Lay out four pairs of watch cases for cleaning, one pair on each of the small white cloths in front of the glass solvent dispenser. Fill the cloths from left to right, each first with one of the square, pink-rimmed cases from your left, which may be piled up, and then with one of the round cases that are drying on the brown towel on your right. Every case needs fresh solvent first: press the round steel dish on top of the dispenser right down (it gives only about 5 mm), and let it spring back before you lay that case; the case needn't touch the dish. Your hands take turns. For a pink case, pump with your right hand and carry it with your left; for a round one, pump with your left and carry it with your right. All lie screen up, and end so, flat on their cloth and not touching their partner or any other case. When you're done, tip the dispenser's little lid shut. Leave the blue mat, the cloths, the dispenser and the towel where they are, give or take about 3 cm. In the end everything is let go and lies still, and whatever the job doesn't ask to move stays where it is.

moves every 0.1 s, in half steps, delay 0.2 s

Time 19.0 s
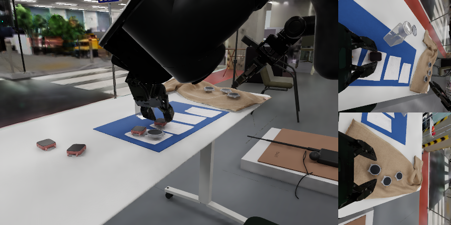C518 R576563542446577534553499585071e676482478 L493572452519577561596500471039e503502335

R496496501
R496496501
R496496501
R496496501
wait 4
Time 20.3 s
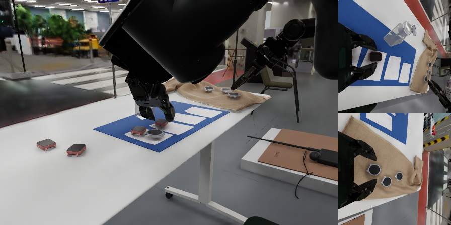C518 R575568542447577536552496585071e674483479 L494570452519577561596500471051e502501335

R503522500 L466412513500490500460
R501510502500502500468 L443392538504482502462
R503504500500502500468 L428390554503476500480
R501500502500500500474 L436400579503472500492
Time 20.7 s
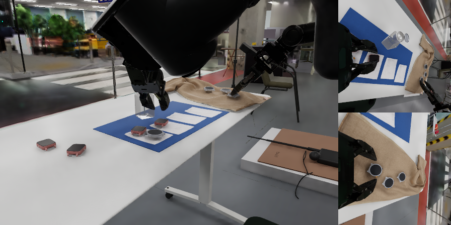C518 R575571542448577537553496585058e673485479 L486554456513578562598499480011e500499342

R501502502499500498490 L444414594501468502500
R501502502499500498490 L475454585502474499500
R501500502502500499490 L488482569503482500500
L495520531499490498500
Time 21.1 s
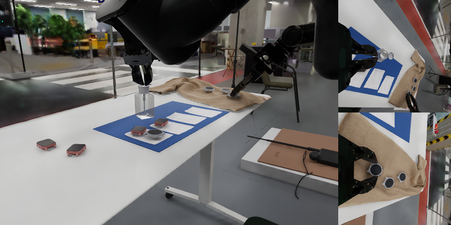C518 R575571542448577536553496585050e673485479 L477540471501577564600501498003e499498354

L498532510
L496534495
L500528494
L500516494
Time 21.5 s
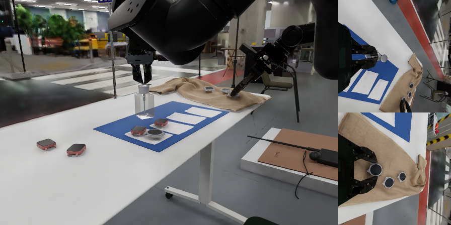C518 R575571542448577537553495585050e673485479 L477545475499577564600500502003e501499361

L500512494
L500508494
L500508494
L500508494
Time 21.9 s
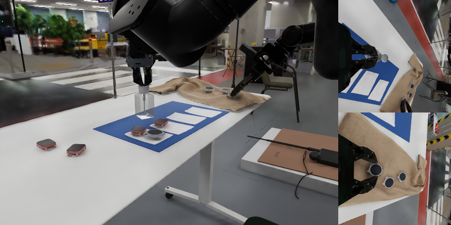C518 R575571542448577537553495585050e673484479 L477545475499577564600500502003e501499360

L500508494
L500508494
L500508494
R500486500 L499490493
R499470498 L498472491
R479454476498496501490 L483468468500502500540
R461448452500490503490 L466468448504504502540
R437456417500482503490 L443492409503504500540
R425466395501480502490 L439506389503506500532
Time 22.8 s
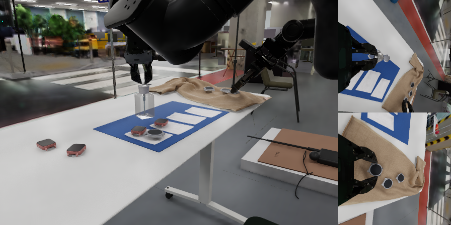C518 R572564537447578535550496586050e673483480 L473542468499577563600500501029e499497354

R415476380498476501490 L428520374500504500520
R414480379497476503490 L434524377500504500511
R414484382500476503490 L434532377500504500500
R413490377500476503490 L434536377500506500500
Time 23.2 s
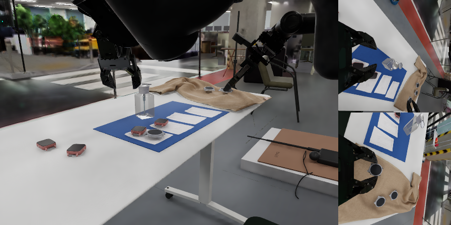C518 R555559513442577526535495593050e668487482 L459546442502577564600500496059e496492330

R413494375497476503490e438562498 L432542376
R411496376497476503490e427570492 L430546376500504500500
R408496378498476504490 L436554383
R411500379498476504490 L438556392498502501500
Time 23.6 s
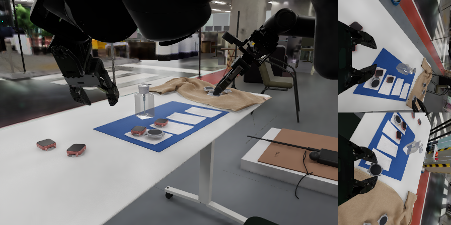C518 R540559492439578517522496598050e658495482 L448554420505576564600500492060e498487317

R413504377497476503490 L460550426
R414510379498478501490 L474542454
R414516382498478501490 L491522487
R417522379498476501490 L499506498
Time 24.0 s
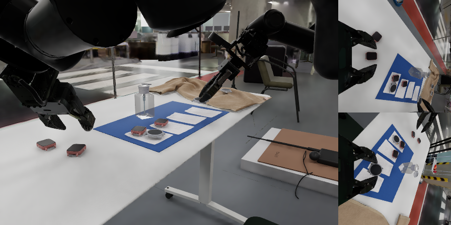C518 R521561465436577505504497600050e639508478 L439564403505577563600500491060e500486312

R433530402498480501490 L500496506
R448536418497484500490 L500494506
R468540454499492498490 L500494506
R482538476 L500494506
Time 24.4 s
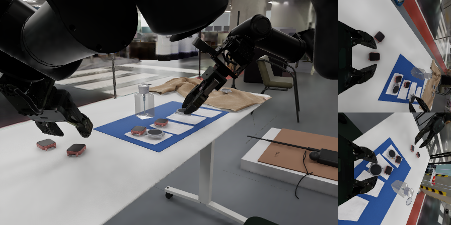C518 R509567447436576496491498600050e626513474 L439565403505577563600500492060e500486313

R495532494 L500496506
R499524496 L501496504
R499510498
R500504500
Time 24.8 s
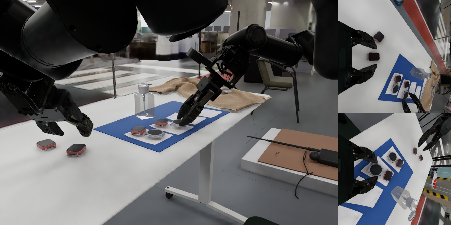C518 R507572445436576496491498600050e624514473 L439565404505577564600500491060e500486313

hold
hold
R499500498498500501514 L497516497
R499500498498500501514 L497534497500496500500
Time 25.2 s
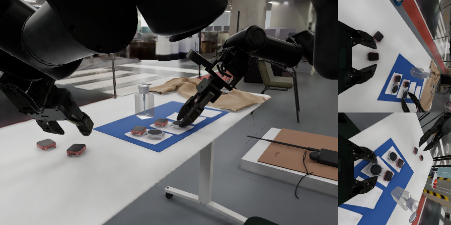C518 R508572445436577496491498600050e624514473 L439565404505577564600500491060e500487313

R500486500500500500512 L502542499
R500472500500500500505 L504540499499496498500
R481440514500506503460 L502530499
R467422529500514503460 L503522500
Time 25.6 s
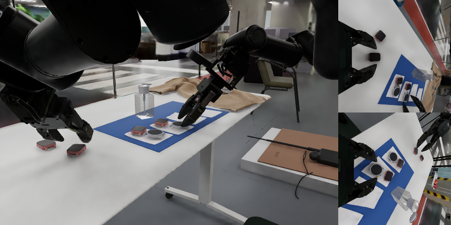C518 R508571445436577496490498600063e622514472 L438571403504577564600500494060e501489314

R439406552498524504460 L503512500500500500469
R427404566497530503469 L501506502500500500469
R416410580497536503480 L501504502500500500475
R415420582497538503490e393482474 L501502502500500500490
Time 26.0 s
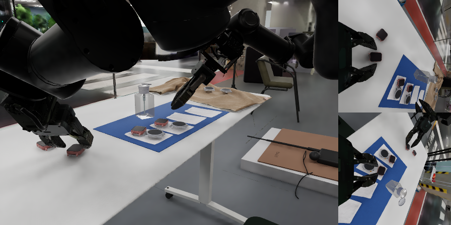C518 R499555454436577505505498600016e611515467 L438573403504577564600500494039e501490315

R419436578496538501500e403470494 L501502502500500500490
R420450579497536500500 L501502502500500500490
R439480555497526500500
R459506538498518501500
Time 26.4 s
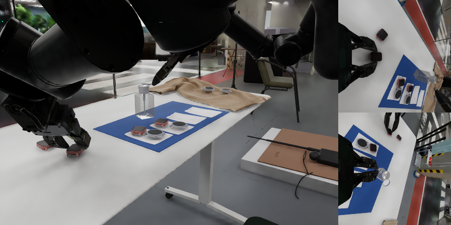C518 R483541469439577520531499595003e594513463 L438573403504577564600500494039e501490315

R482528519499510498500e505488533
R494534502e517490541
R503532503
R503524497
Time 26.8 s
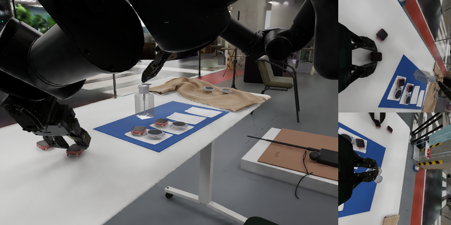C518 R478544475441577525539500592003e589510465 L438573403504577564600500494039e501490315

R503514497
R504510499e509496516
R504508499e507496515
R504508499
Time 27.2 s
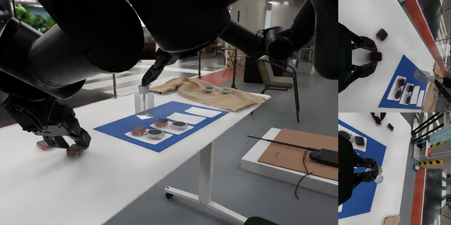C518 R477546474440576525539500592003e591509468 L438573403504577564600500494039e501490315

R504508499
R504508499
R504508499
R504508499
R504490499 L503486500
R506470500 L503472500
R519460526498498501540e514482544 L526458512500504500490
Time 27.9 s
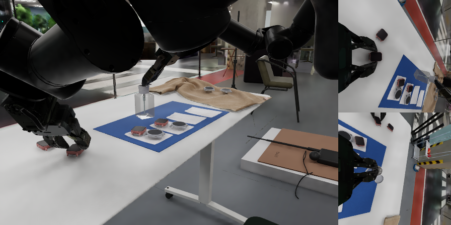C518 R478546474441577525539499592003e592508471 L439573403504577563600500494039e501489314

R531454555500496503540e533476569 L548452525
R560472597504498502540 L587458549503508500490
R572480602501496502540 L610464561503510500490
R585494617501496502531 L621472573502512499490
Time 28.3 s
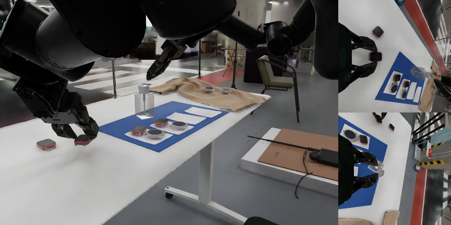C518 R485540483441577523536500593040e598505479 L448565408504577563600500493039e502487311

R584498615500496503520e605460576 L618476578500512500490
R585504617501496502508e607452569 L614482589502512499490
R584508615503496500500 L615484596502512499490
R584512612503496500500 L603488601503512500490
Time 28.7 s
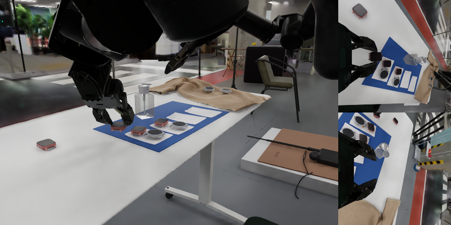C518 R502541505439577520532501595071e616498492 L471562423509577563599499486039e503490312

R584514615501496502500 L600490607503512500490
R584516615501496502500 L590498610500510500490
R585522614502496499500 L585498614500512500490
R585528611502496499500 L575506617502512499490
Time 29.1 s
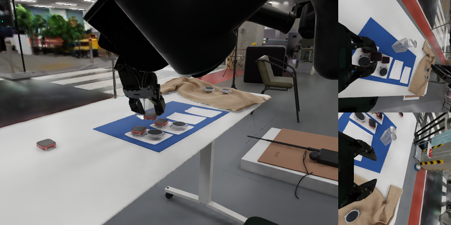C518 R519544528438576518528501596071e634488500 L490561444513577562598500479039e504499327

R585532611502496499500 L567514617500510500490e516532613
R587538610502496499500 L550524597500506500490e520524596
R586540608500496500500 L542526580500506500490
R579548601500496500500 L514536541
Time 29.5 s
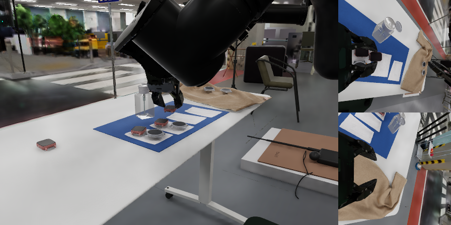C518 R537551552437576515523500597071e645479502 L505564469518577562596500472039e506505347

R574554595502498499500e492514497 L508534522
R548548562e485524495 L497532503
R526540536 L500524500
R505518515 L499512498
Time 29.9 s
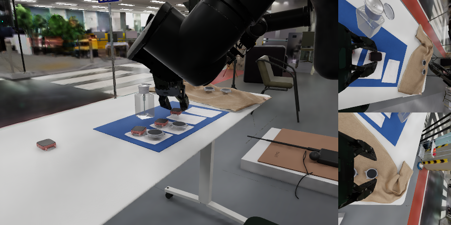C518 R550560567438577514521499598071e646478502 L507570474518577561596500471039e508507354

R501504507 L499506498
R493494501
R494494502
R493494501
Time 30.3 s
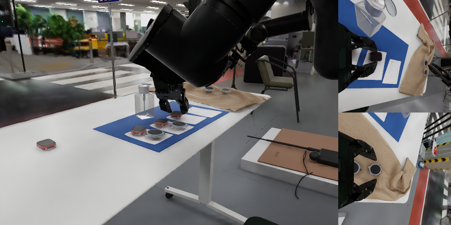C518 R551563569438577514522500598071e645480502 L507571474518577561596500471039e508507354

R494494500
R496496498
hold
hold
hold
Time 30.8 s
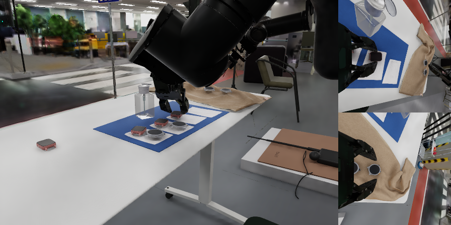C518 R551563569437577514521500598071e645480502 L507571474518577561596500471039e508507354

R500512500506498500500 L499500498500500500514
R499524498513498502500 L499500498500500500514
R500534494513500502500 L499482498500500500512
R501534492510500502500 L500464500500500500506
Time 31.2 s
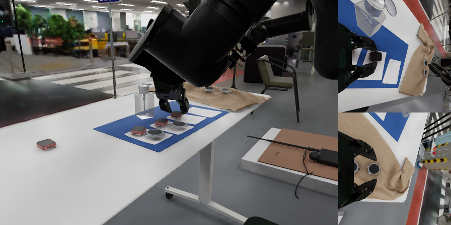C518 R550564570436575518521495598071e645481501 L507572473518577561596500471047e508507354

R500524497 L494424502502500499460
R502520499 L490398504502498499460
R501512502500500500468 L460374508503490500462
R500506500500500500468 L443368510503484500480
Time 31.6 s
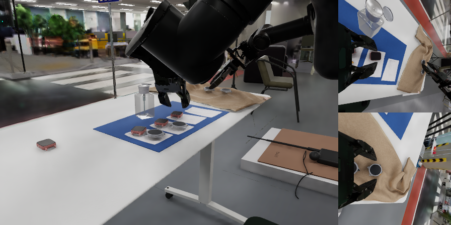C518 R550569569436574521521491597071e646484499 L506560473518578561596499472026e506505355

R498500501500500500474 L408392513504474502493
R499500498500500500489 L386424514504466502500
R500500500500500500489 L389476506500466500500
R500500500500500500489 L406504507500472500500
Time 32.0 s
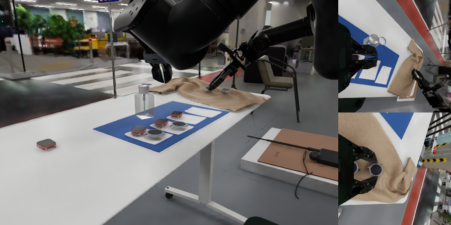C518 R550570569436574521521491597051e646484499 L489540474507577563599500489004e502501360

L449530502499484498500
L480536501502494499500
L499534498
L500526494
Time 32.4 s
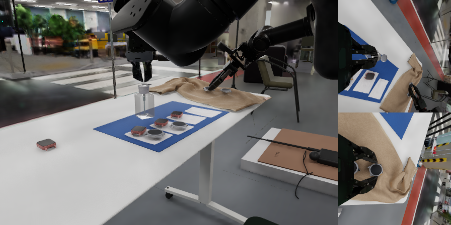C518 R550570569436574521521491597051e646484499 L477543475499576564600500502004e502500362

L500516494e493496492
L500512494e492494494
L499508493
L499508493
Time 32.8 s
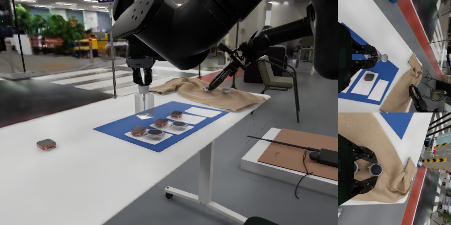C518 R550570569436574521521491597051e646484499 L477545475499576565600500502004e502501360

L500508494
L499508496
L499508496
L499508496
R499486498 L499490493
R500470497 L499474493
R489454469500494500490 L478466477500490500540
R482452439500488500490 L457464466501484502540
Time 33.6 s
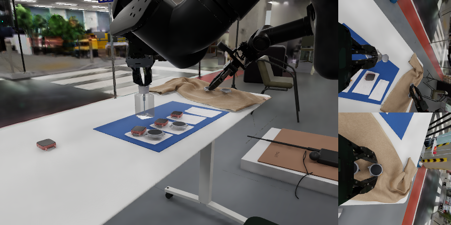C518 R550568568436574521521491597051e647482499 L477545473499577563600500502004e502501360

R467464394497480500490 L429482437501474502540
R461474370497476497490 L414494419503468500531
R458484354496474498490 L403510406503462500520
R458486354496474498490 L403514406503462500511
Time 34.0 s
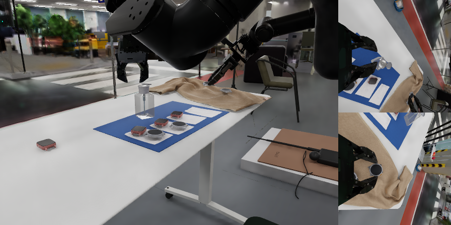C518 R544560547435575511508492599051e653477500 L462543459486577562597500523053e503503354

R461494354496474498490 L405520405503464500500e512512450
R458496354496474498490e498522491 L401520403501462502500e509506452
R461504354496476498490e490534488 L402526405500462500500
R457502352496476501490 L406530409503464500500
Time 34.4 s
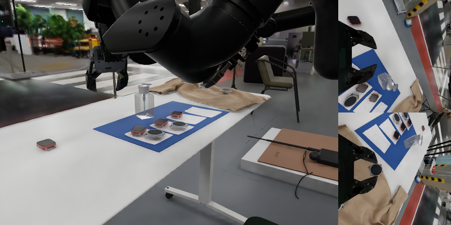C518 R538559523435576500493494600051e653477499 L444547442471577556590501545060e506506346

R460506355497474500490 L403536406503464500500
R458510354496474498490 L404540404502462499500
R457514355496474498490 L410542414501466502500
R458518357497474500490 L420546426503470500500
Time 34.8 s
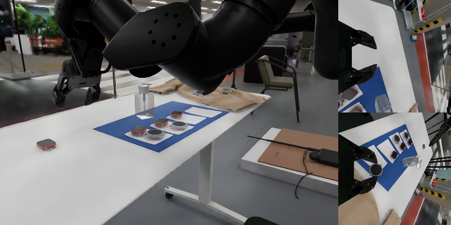C518 R530561494437577487476497597051e649485497 L426555422458577547575500566060e509507341

R465526377497478500490 L448544449502480499500
R474532396496482498490 L468536469500486500500
R485538439497490500490 L486518493501494502500
R494540471e490526479 L496504501
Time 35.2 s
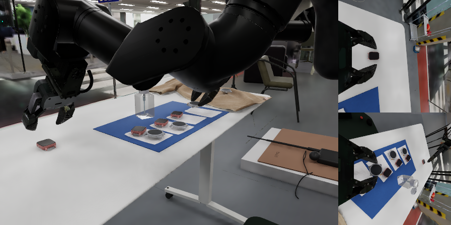C518 R522566470440577476462499592051e641494494 L414564411451577540564501577060e510508340

R502534493 L495492504
R502524490 L497492505
R499512498 L495490507
R500506494 L495490507e495494494
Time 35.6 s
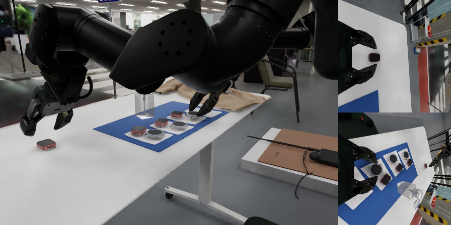C518 R521572467440576475460499592051e639498491 L414566410451578540564501577060e510509340

L497492505e495494494
L497498500
hold
hold
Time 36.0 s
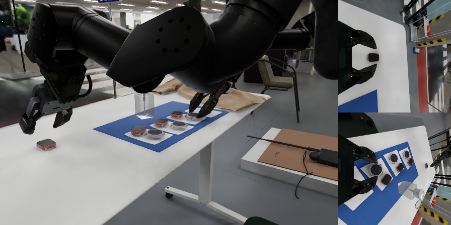C518 R522573467441577475460499592051e639498491 L413565411450577540564501577060e510508340

hold
hold
hold
hold
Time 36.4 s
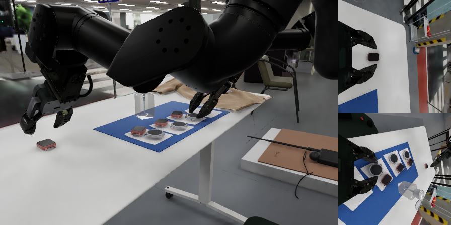C518 R522573466441576475460499592051e639498491 L414565411451577541564500577060e510508340

R500500500500500500514 L502516499
R500500500500500500514 L504532502
R500484500500500500512 L507542499499502498500
R500468500500500500505 L508540503
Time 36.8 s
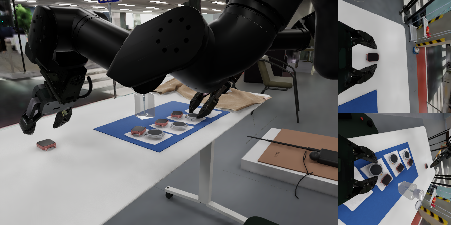C518 R522573466441576475460499592058e639498491 L413567411450576541563501577060e510508340

R477448510500512500460 L504530499
R455438515502522499460 L504524499
R417420514501538502460 L503514500502502499469
R398410519500550503468 L504506502502502499469
